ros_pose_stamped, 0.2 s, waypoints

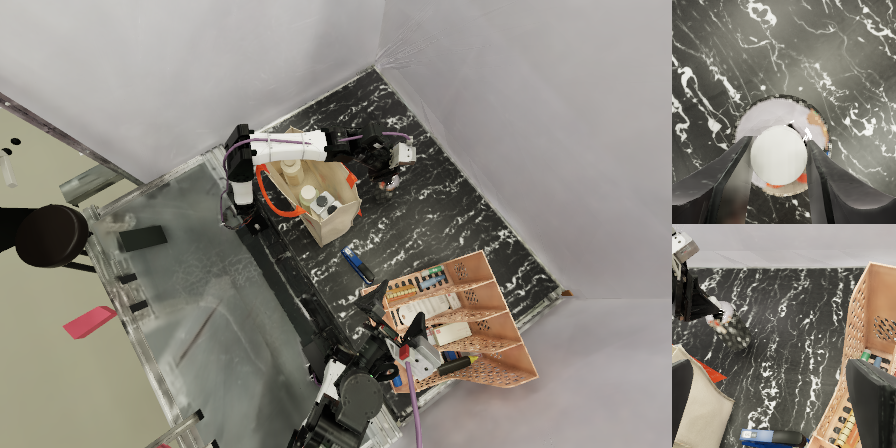R 201 -222 458, 96 28 -10, 25 -94 -24, 91. L 446 73 197, 61 -51 -61, -63 -78 2, 28. Camera 91 -147 1044, 14 21 -97, 83 -55 0
right_pose: {position: {x: 0.2009, y: -0.2222, z: 0.4584}, orientation: {x: -0.741, y: -0.017, z: -0.649, w: 0.174}}
right_gripper: {position: 0.0912}
left_pose: {position: {x: 0.4459, y: 0.0733, z: 0.1967}, orientation: {x: 0.847, y: -0.294, z: 0.414, w: 0.157}}
left_gripper: {position: 0.0285}

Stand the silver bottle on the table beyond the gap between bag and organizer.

right_pose: {position: {x: 0.2009, y: -0.2222, z: 0.4586}, orientation: {x: -0.740, y: -0.017, z: -0.649, w: 0.174}}
left_pose: {position: {x: 0.4524, y: 0.0753, z: 0.1771}, orientation: {x: 0.846, y: -0.306, z: 0.411, w: 0.148}}
left_gripper: {position: 0.0000}
